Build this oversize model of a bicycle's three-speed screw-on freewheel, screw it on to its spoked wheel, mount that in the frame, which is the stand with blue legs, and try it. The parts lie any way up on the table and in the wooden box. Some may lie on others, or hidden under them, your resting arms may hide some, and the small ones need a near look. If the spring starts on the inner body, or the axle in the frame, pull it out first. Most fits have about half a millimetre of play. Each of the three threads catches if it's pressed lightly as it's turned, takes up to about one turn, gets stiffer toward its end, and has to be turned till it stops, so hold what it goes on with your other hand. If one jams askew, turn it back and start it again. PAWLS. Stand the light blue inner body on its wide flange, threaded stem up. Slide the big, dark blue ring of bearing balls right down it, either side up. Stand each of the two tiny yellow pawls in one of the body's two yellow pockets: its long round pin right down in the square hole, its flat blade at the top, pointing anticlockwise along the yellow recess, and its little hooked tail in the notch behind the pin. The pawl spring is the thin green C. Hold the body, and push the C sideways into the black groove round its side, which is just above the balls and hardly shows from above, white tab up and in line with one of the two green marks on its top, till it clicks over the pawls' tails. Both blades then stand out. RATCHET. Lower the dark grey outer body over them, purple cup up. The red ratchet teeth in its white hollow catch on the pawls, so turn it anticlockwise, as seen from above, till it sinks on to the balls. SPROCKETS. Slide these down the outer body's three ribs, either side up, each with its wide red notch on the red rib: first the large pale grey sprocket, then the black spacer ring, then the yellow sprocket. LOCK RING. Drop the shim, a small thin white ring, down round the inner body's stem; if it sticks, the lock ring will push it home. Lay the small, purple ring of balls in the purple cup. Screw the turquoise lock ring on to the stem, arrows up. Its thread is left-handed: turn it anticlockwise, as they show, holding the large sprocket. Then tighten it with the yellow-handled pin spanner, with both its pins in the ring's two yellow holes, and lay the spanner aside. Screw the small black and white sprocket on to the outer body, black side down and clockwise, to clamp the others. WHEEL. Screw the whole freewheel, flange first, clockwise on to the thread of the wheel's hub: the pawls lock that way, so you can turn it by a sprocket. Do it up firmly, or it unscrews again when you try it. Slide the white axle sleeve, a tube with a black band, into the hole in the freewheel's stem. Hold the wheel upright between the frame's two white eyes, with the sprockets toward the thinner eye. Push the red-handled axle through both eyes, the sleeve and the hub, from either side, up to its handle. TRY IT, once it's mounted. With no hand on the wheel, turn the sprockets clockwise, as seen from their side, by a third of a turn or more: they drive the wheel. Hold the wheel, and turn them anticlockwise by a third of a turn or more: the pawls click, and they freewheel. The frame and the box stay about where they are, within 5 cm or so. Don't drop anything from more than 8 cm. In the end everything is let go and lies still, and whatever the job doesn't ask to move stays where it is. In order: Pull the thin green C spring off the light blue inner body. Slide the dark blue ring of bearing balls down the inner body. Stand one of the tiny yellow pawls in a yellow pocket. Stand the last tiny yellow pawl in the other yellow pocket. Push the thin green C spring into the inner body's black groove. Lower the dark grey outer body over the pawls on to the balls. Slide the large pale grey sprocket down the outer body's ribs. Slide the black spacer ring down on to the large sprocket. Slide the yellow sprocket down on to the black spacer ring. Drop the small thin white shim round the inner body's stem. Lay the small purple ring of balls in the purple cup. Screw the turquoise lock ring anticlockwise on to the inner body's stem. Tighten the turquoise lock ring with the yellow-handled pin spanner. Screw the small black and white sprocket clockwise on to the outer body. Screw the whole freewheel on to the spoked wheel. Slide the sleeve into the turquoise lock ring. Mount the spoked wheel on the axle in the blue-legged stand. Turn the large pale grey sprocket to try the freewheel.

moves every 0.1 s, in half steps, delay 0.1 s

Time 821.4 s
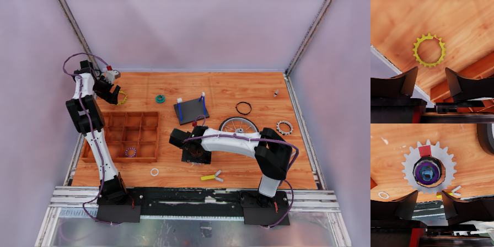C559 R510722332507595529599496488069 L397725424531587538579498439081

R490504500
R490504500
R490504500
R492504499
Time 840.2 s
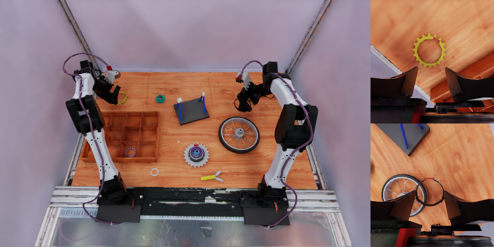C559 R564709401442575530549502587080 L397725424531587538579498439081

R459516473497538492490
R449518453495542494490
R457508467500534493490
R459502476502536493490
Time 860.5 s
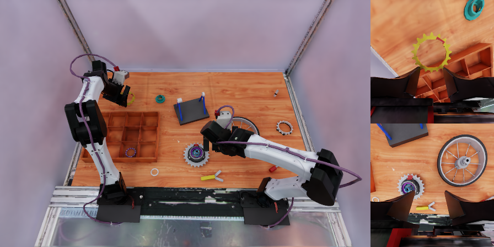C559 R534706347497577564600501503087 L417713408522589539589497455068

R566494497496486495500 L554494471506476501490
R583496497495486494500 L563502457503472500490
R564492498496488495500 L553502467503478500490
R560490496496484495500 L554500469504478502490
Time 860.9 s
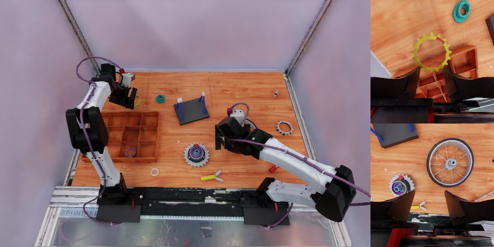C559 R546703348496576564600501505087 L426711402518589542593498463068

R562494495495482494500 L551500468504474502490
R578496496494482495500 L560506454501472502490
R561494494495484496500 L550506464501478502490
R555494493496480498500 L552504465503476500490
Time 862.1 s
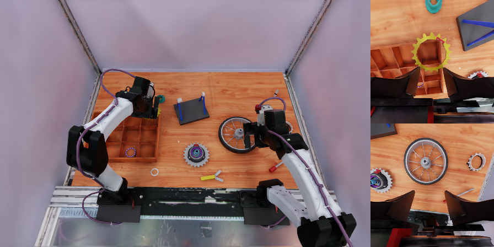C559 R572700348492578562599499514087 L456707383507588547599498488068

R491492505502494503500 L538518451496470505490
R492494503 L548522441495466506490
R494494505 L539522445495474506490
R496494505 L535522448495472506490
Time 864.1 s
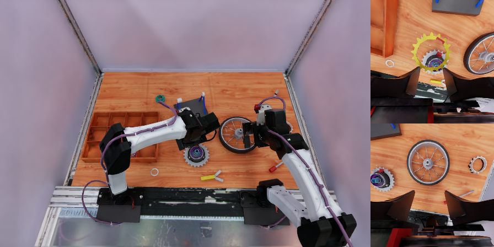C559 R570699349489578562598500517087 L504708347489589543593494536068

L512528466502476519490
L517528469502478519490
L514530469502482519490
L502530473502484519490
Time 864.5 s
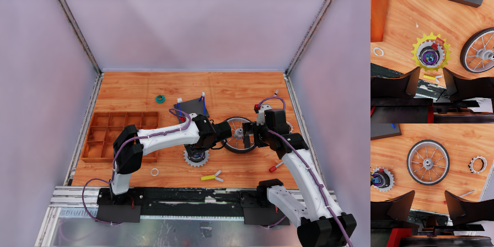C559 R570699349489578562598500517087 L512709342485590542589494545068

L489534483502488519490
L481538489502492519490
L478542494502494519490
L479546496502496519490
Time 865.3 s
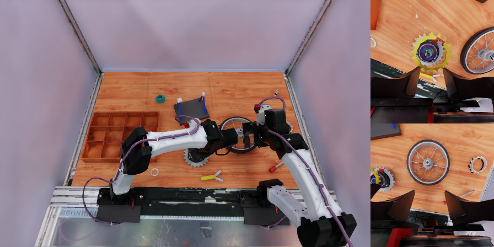C559 R570699349489578562598500517087 L515712339482590540585494552068

L479544496502502519490
L478538494502502519490
L478536497502502519490
L478536497502502519490
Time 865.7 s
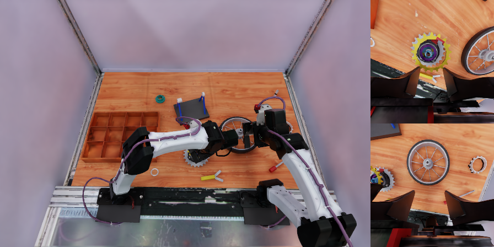C559 R570699349489578562598500517087 L515713338481590540585495552068

L478536497502502519490
L479532499502502516490
L483520501501502512490
L490504503502500506490
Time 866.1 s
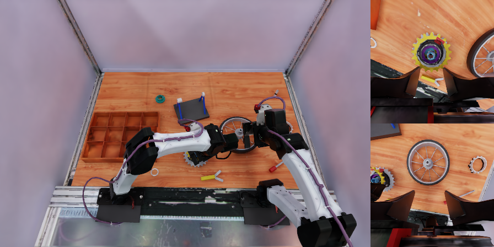C559 R570699349489578562598500517087 L514717337476588540586500551068

L496496505
L497496502
L498496501
L497496500
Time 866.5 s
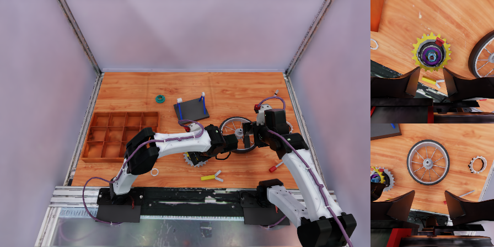C559 R570699349489578562598500517087 L513718338475588541586501551068

hold
hold
hold
hold
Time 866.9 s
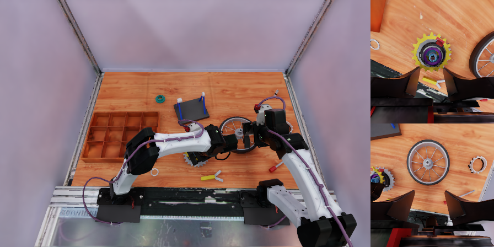C559 R570699349489578562598500517087 L512718338474587541586502551068

L503498500
L504498502
L504498502
hold
hold
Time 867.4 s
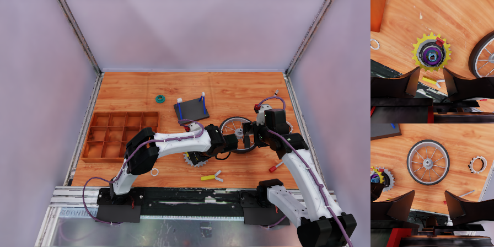C559 R570699349489578562598500517087 L513717338474588541586501551068

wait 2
L504508495
L505514491
L505512491
L507516490500500497490
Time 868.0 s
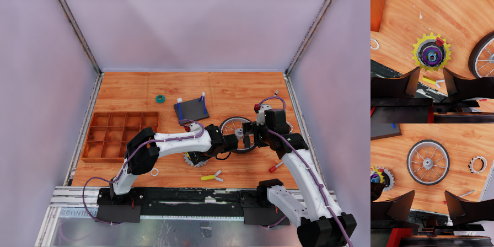C559 R570699349489578562598500517087 L513718338474587541586501552068

L509518488
L509518488
L507524490
L505526491
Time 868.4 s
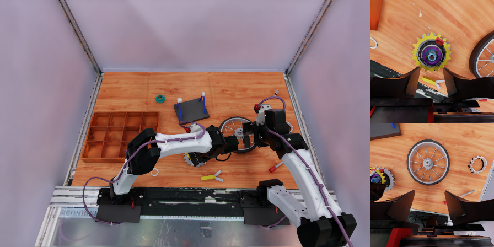C559 R570699349489578562598500517087 L513719337474587541586501552068

L504528492
L505524494
L505520494
L505516494
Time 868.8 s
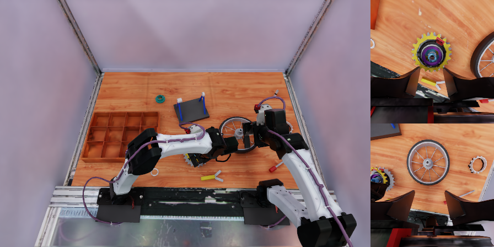C559 R570699349489578562598500517087 L513721337474587541585501552068

L502514493
L502514493
L502514493
L502510493
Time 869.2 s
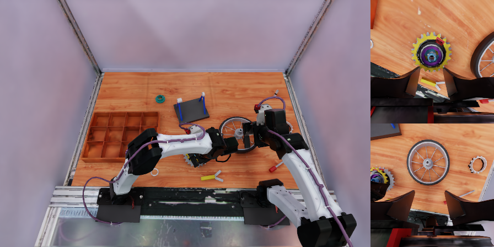C559 R570699349489578562598500517087 L513721337474587541585500552068

L504506495
L503502498
hold
hold
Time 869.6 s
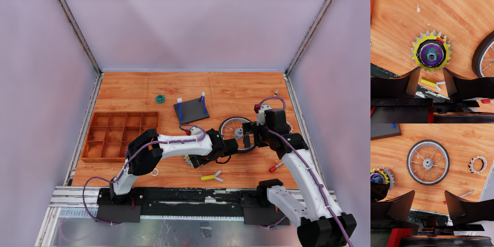C559 R570699349489578562598500517087 L514722336475588542586500551068

hold
L502502499
L503502498
L503502498
L503500498
L503498498
L503498498
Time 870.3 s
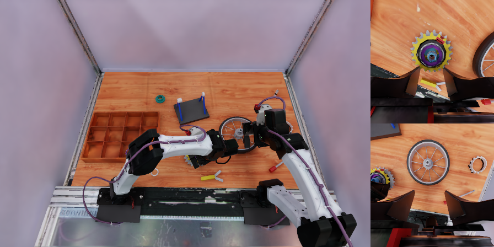C559 R570699349489578562598500517087 L514723336475588541586500551068

L503498498
L503498498
L504498499
hold
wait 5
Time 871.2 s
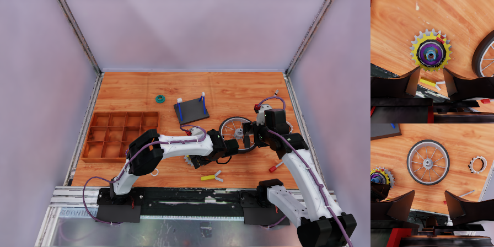C559 R570699349489578562598500517087 L515723336475588541586500551068

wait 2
L497502500
hold
L497504500
L497506500
L497508500
L497510500
L497510500
L497508500
L497508500
L497508500
L497508500
L497506500
L497504500
L497504500
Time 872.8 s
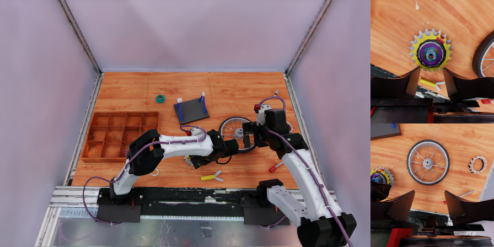C559 R570699349489578562598500517087 L515724336475588541586500551068

hold
hold
hold
L495500504
L494500505
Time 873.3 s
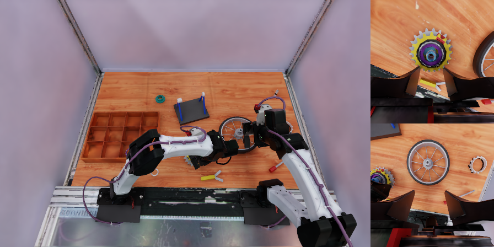C559 R570699349489578562598500517087 L515724336475588541586500551068

L494500505
L494496505
L495496504
L495496504
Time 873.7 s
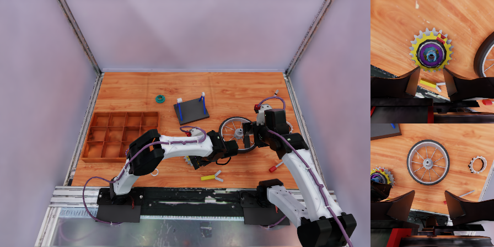C559 R570699349489578562598500517087 L514725336475588541586500551068

L495496504
L495494504
L495494504
L495494504
L497496502
L495494504
L494492505
L492490506
L490490507
L490490507496500498490
L490492507492500496490
L490492507488500494490
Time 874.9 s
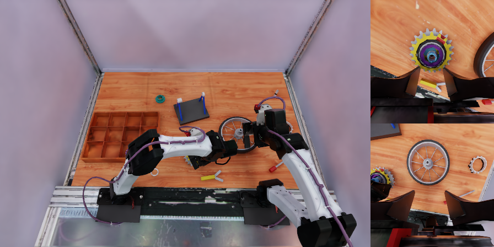C559 R570699349489578562598500517087 L514725336476588541586499551068

L492494506486500495490
L494492505490500497490
L492492503494502499490
L494492502
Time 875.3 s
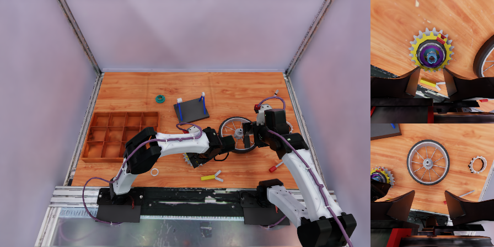C559 R570699349489578562598500517087 L514725337479591536585499552068

L492492503
L494492502
L494492502
L494492502
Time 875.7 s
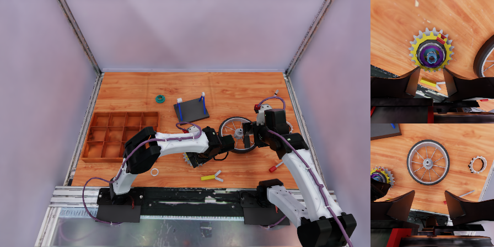C559 R570699349489578562598500517087 L513725337479591535586499552068

L495494504
L496494501
L497494502
L498494501
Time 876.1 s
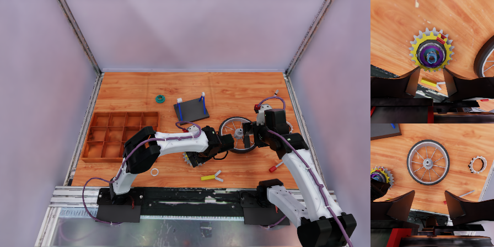C559 R570699349489578562598500517087 L513725337479591535586500551068

L498494501
L500494500
L500494500
L501494502
L504496502
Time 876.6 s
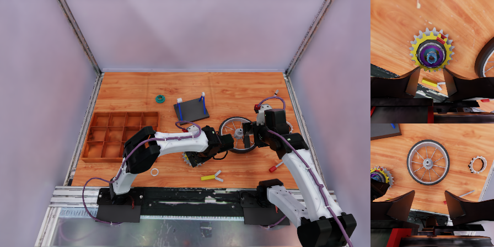C559 R570699349489578562598500517087 L512724337478591534586501551068

L504496502
L504496502
L504498502
L504498502
L504498502
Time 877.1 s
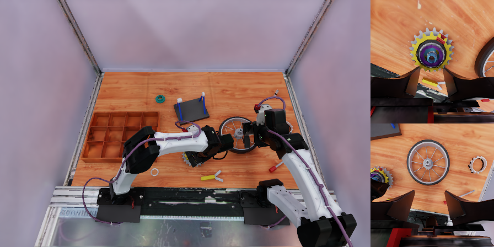C559 R570699349489578562598500517087 L512724337478591534586501551068

L504500502
L504500502
L504500502
L504500502
L504502502
L504504502
L504506502
L504508502500500500490
L505508504
L504508502
L504508502
L504508502
L504508502
L504508502
L504508502
L504508502
L504508502
L504506502
L503506500
L503506500
L503506500
L503506500
L500506500
hold
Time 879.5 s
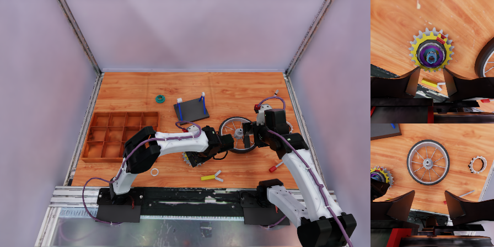C559 R570699349489578562598500517087 L512725337478591535586501551068

hold
hold
L499500498498500501514
L499500498498500501514
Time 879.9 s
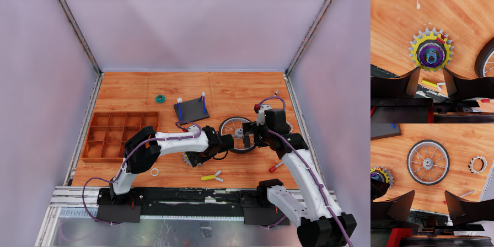C559 R570699349489578562598500517087 L512725337478591535586501551068

L499500498500500500513
hold
L499496498
L499496498
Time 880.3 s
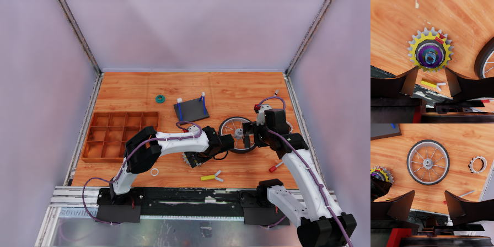C559 R570699349489578562598500517087 L513725337478591535586501551080

L498496497
L498458497
L496418498
L475404494
L447406487500500503500
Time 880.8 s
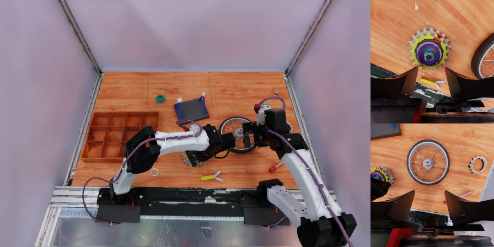C559 R570699349489578562598500517087 L515721338479591535586499551080

L409440477500500507487
L392470474502500509487
L384496473503500510490
L418502485503500508500
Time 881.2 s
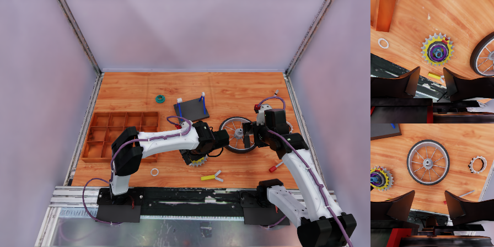C559 R570699349489578562598500517087 L504712335478591536586500551068

L430504491504500502490
L432504494506502498490
L413510489506502501493
L433502491
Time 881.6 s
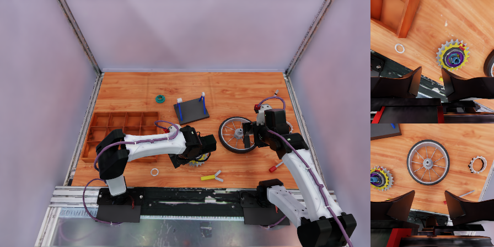C559 R570699349489578562598500517087 L491714332475589537586503552059

L438502492506502498490
L434508493504502499490
L412516487504504502493
L430508491
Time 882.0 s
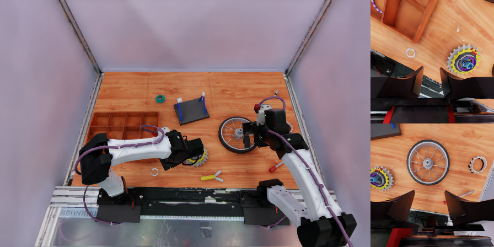C559 R570699349489578562598500517087 L480715329475589539586502552049

L433506491506504501500
L438510492506504501500
L429516489504504505500
L434512490
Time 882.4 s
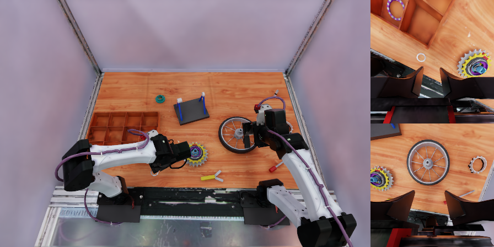C559 R570699349489578562598500517087 L469716327475588541586500551049

L455508494
L469516496
L479524499
L482530499
